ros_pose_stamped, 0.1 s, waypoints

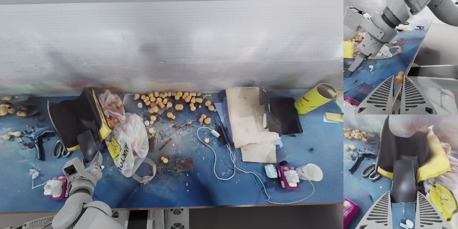R 314 199 59, 63 31 -71, 44 -90 0, 66. L 78 236 121, 33 -75 -57, -91 -40 0, 21. Base. Camera 174 -167 786, 43 -2 -90, -4 -100 0
right_pose: {position: {x: 0.3140, y: 0.1992, z: 0.0593}, orientation: {x: -0.902, y: -0.207, z: -0.370, w: 0.087}}
right_gripper: {position: 0.0661}
left_pose: {position: {x: 0.0779, y: 0.2355, z: 0.1207}, orientation: {x: 0.744, y: -0.484, z: 0.386, w: 0.253}}
left_gripper: {position: 0.0213}
base: {forward: 0.0000, left: 0.0000, turn_left: 0.000}

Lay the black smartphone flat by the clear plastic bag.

right_pose: {position: {x: 0.2523, y: 0.1618, z: 0.0593}, orientation: {x: -0.859, y: -0.357, z: -0.338, w: 0.145}}
right_gripper: {position: 0.0251}
left_pose: {position: {x: 0.0772, y: 0.2361, z: 0.1206}, orientation: {x: 0.742, y: -0.485, z: 0.387, w: 0.254}}
left_gripper: {position: 0.0199}
base: {forward: -0.0001, left: -0.0001, turn_left: 0.000}
